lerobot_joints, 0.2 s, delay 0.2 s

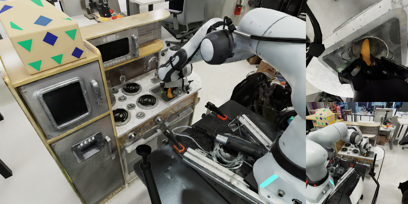R joints -15 84 0 -58 -3 151 12, 724 -191 44, 13 -6 -99, 41 91 0, 28. Camera 2 465 798, 61 -44 -65, -59 -81 0
{"j1.pos": -14.8, "j2.pos": 83.8, "j3.pos": -0.2, "j4.pos": -58.2, "j5.pos": -3.5, "j6.pos": 151.0, "j7.pos": 12.4, "grip.pos": 34}

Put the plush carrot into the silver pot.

{"j1.pos": -14.9, "j2.pos": 83.2, "j3.pos": 0.1, "j4.pos": -59.2, "j5.pos": -3.5, "j6.pos": 151.1, "j7.pos": 12.3, "grip.pos": 0}
